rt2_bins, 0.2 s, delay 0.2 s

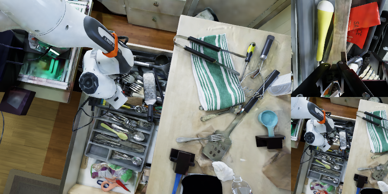R 389 -213 -125, 20 6 -98, -10 99 4, 45. Camera 517 -305 750, -2 11 -99, 98 18 0

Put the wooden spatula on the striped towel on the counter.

0 128 123 126 131 132 123 122
